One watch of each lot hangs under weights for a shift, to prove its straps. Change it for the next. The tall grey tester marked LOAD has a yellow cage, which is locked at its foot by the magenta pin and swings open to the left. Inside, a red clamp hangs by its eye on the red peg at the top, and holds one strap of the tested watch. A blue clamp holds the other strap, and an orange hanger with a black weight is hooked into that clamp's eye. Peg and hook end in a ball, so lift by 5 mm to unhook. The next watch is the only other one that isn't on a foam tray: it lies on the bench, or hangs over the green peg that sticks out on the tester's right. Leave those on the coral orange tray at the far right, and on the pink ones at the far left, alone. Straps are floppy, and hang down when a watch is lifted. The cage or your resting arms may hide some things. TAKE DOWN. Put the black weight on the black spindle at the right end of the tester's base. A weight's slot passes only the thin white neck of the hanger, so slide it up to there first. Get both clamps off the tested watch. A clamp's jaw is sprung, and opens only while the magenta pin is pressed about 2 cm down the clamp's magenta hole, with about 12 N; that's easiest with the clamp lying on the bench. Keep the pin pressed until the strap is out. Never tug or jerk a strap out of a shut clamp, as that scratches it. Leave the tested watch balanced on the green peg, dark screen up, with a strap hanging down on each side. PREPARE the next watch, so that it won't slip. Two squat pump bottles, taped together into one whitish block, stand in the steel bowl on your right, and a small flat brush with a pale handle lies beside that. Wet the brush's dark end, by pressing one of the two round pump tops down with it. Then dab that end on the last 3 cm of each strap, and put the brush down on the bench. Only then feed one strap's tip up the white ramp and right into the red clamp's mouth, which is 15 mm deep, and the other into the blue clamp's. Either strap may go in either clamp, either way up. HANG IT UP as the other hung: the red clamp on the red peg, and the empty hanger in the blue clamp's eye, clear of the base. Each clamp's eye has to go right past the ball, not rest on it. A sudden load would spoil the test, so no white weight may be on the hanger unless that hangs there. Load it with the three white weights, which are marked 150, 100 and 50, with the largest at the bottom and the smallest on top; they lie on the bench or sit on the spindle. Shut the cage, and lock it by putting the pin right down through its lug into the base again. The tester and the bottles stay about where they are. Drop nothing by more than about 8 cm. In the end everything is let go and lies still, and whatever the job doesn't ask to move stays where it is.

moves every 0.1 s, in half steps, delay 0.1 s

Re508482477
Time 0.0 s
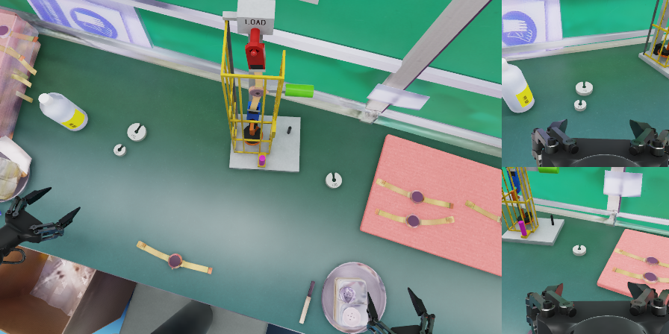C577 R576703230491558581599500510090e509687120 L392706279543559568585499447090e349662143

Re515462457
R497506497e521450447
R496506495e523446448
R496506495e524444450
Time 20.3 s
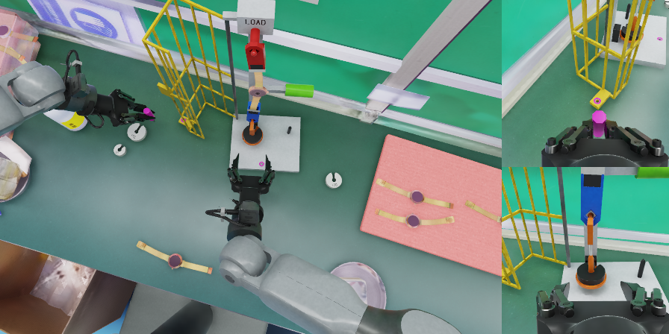C577 R501724312504551586600501495072e570652208 L433725337563576513520500402017e341624269

hold
R499514525501502502500
R500530552
R499528550
R499524542
R496522538
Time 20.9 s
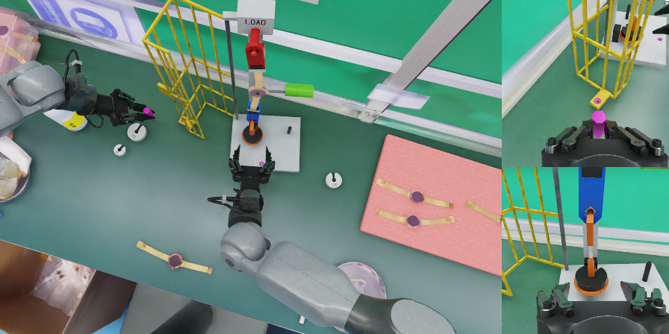C577 R501728320505551586600501494072e568654211 L433725337563576513520500402017e341624269

R499518535
R497514528
R498512523
R499510519
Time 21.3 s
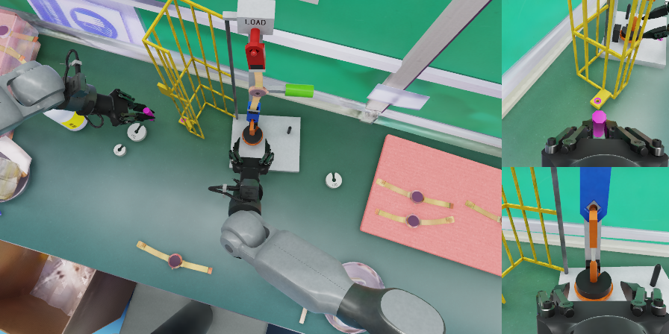C577 R501732327504551586600501494072e565656215 L433725337563576513520500402017e341624269

R500508515
R499508511
R499506511
R501506510
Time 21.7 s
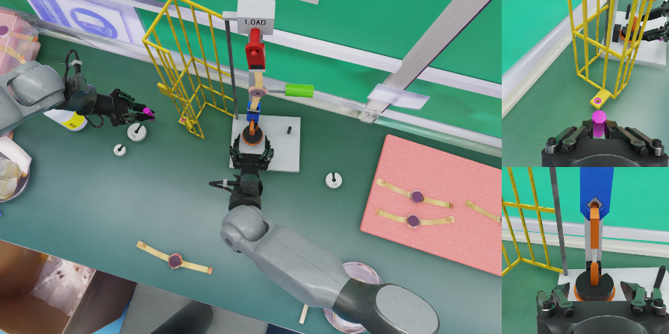C577 R501734330504551586600501494072e563657216 L433725337563576513520500402017e341624269

R501504510
R500504508
R497502505
hold
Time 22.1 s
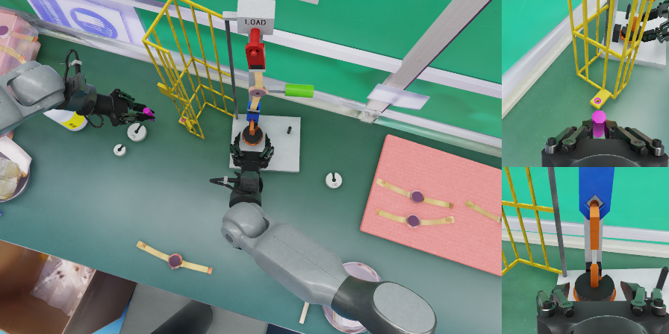C577 R501735331504551586600501494072e562657217 L433725337563576513520500402017e341624269

hold
hold
hold
R500500500500502500460
R500500500500502500460
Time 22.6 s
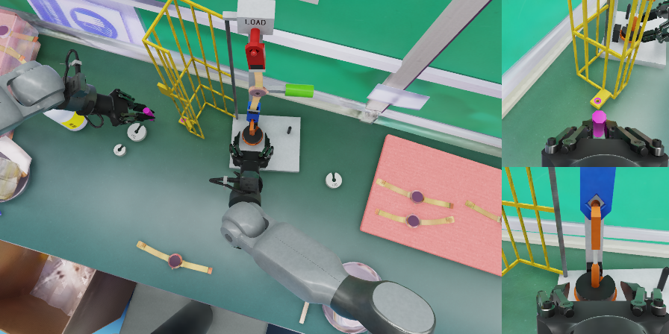C577 R501735332505551586600501494067e562658217 L433725337563576513520500402017e341624269

R498500501500500500460
R500500500500500500460
R502500499500500500460
R502500501500500500460
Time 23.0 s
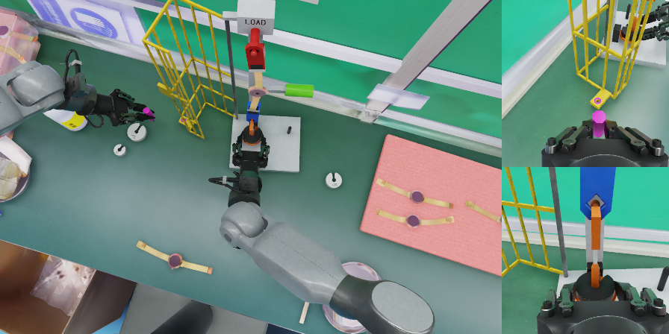C577 R501735332505551586600502494054e562658217 L433725337563576513520500402017e341624269

R502480499
R502460499
R501442502
R502436506
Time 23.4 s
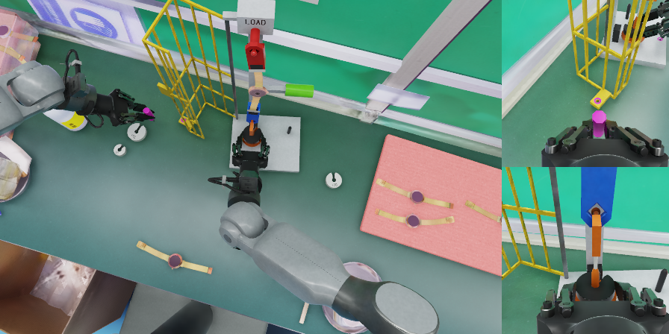C577 R501731331505552585600502493054e563656217 L433725337563576513520500402017e341624269

R502438506
R501440504
R491460488
R481482474
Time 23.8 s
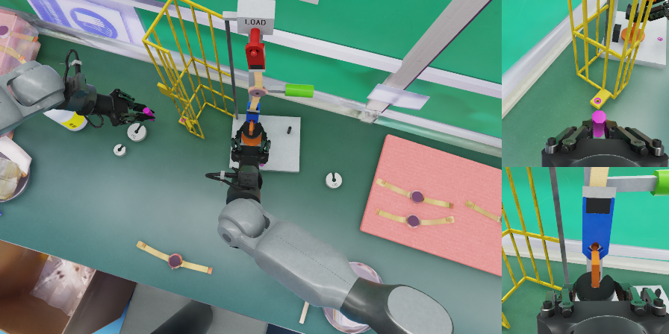C577 R500721331505552586600502493054e565652217 L433725337563576513520500402017e341624269

R472496464
R471500460
R496502464
R522504465
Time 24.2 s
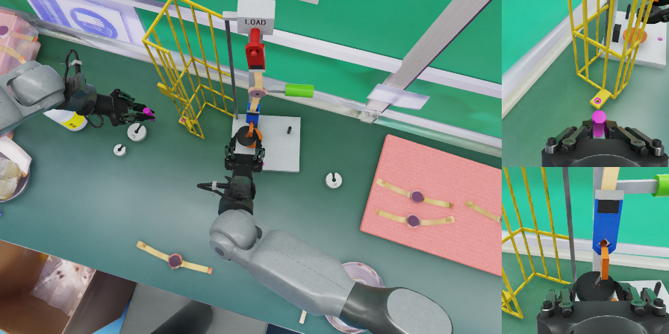C577 R496720324505551586600502493054e566653215 L433725337563576513520500402017e341624269

R552506479
R558506492
R556502499
R535498501
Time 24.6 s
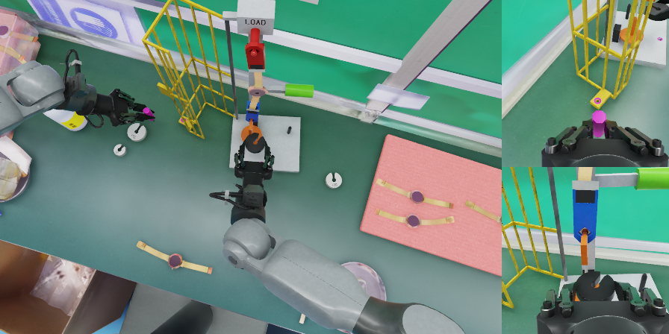C577 R504721321504552586600502494054e570651209 L433725337563576513520500402017e341624269

R532498502
R528500503
R532500502
R525498501
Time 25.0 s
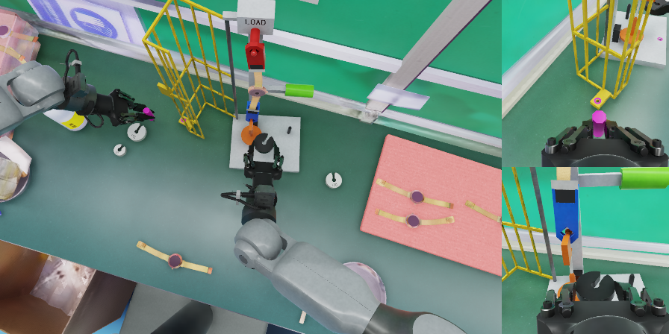C577 R509722321504551586600502494054e573649206 L433725337563576513520500402017e341624269

R519498503
R518498504
R517498502
R515498502
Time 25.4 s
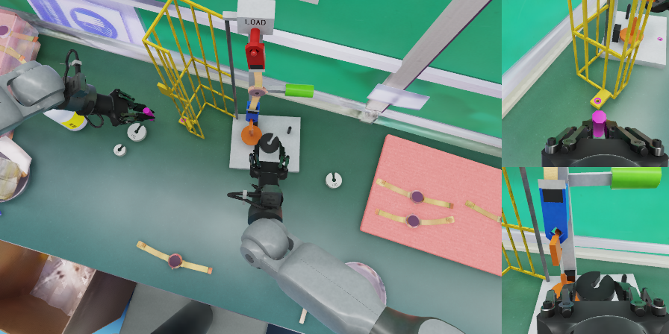C577 R512722321504551586600502494054e574648204 L433725337563576513520500402017e341624269

R515498502
R515498502
R511498501
R504498501
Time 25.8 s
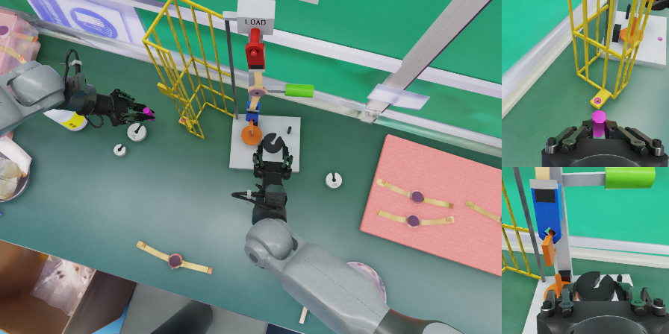C577 R515722321504551586600502494054e575647203 L433725337563576513520500402017e341624269

hold
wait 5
R520506521
R539514543
R541512543
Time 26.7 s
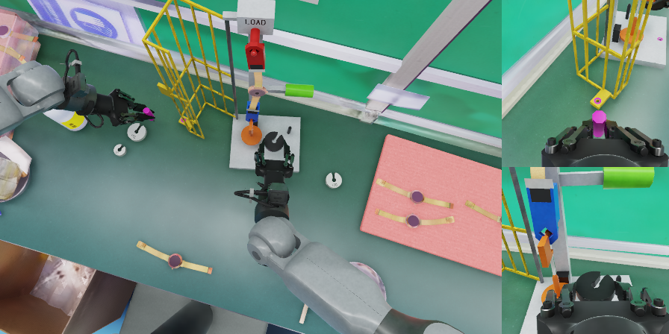C577 R515722322504551586600502494054e575647203 L433725337563576513520500402017e341624269

R537510546
R535514553
R535510546
R520514528
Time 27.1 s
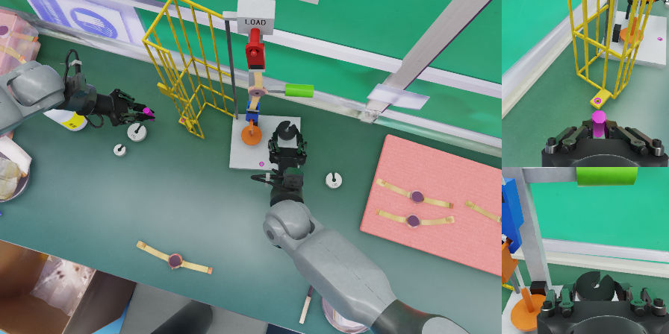C577 R526726332505551586600502494054e574647205 L433725337563576513520500402017e341624269

R504522515
R500526506
R497528503
R494534500
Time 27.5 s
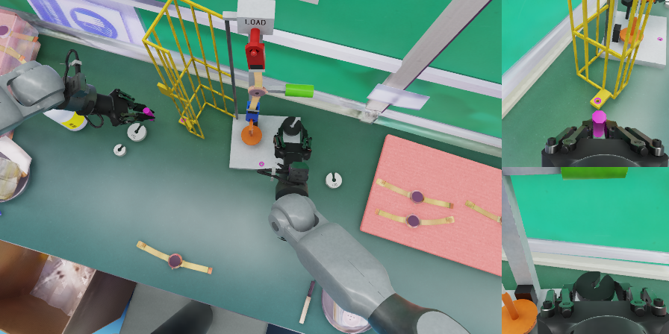C577 R528729336505551586600502493054e573648207 L433725337563576513520500402017e341624269

R494536500
R497536497
R498528499
R498524499
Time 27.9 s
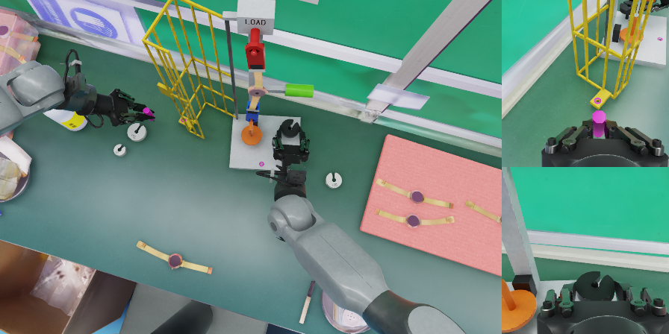C577 R528735336505551586600502493054e571651208 L433725337563576513520500402017e341624269

R498522499
R498518499
R499516498
R498516499
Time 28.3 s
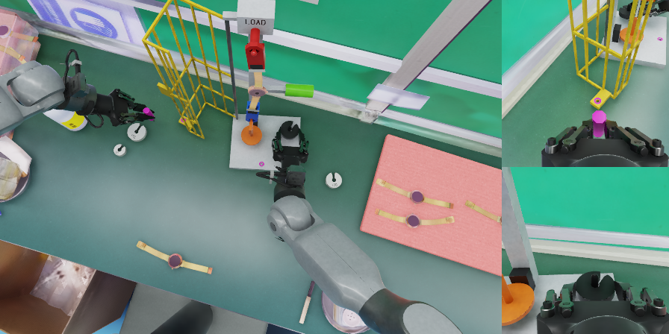C577 R528738336505551586600502493054e570652209 L433725337563576513520500402017e341624269

R498516499
R498516499
R498510499
R499506498
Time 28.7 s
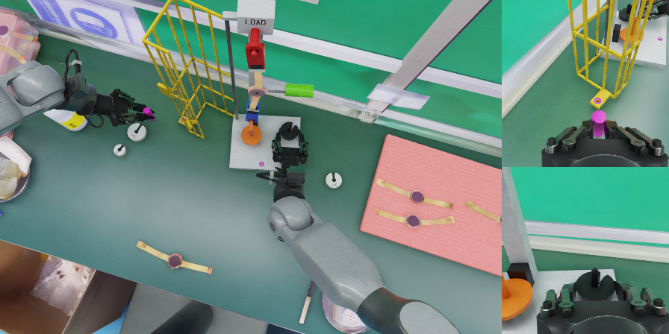C577 R528740336505551586600502493054e569653209 L433725337563576513520500402017e341624269

R499504498
R498504499
R498504499
R498504499
R499504498
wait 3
R500502500500500500515
R500502500500500500515
